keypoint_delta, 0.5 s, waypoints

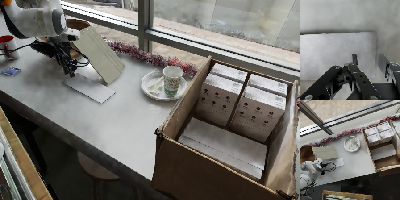R -368 564 792, 2 100 -5, -81 4 58, 40. Camera 603, 2 68 74, 100 -2 0

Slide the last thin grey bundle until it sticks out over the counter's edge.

R497511508505501506496499510
